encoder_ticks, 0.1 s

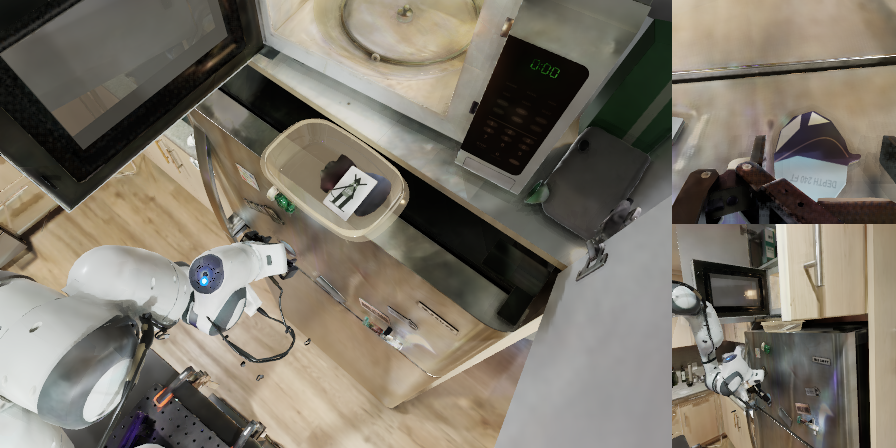R joints 11 22 -3 -146 2 202 13, 575 76 -460, 55 6 -83, 9 99 13, 83. Camera 297 -289 547, 37 26 -89, 58 -82 0
2172,2301,2017,388,2071,4343,2192,83

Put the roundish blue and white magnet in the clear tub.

2172,2332,2013,411,2070,4356,2188,82
